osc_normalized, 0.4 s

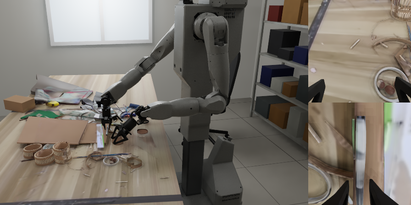R 596 -136 41, 0 -1 -100, 99 -14 0, 26. L 592 305 173, 77 11 -63, 0 -98 -18, 89. Base. Camera 716 1690 890, -23 -91 -34, -97 24 0

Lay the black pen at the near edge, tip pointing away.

[-0.001, -0.020, -0.037, -0.002, 0.011, 0.007, 0.86, 0.000, 0.000, 0.000, 0.000, 0.000, 0.000, -0.98, 0.000, 0.000, 0.000]
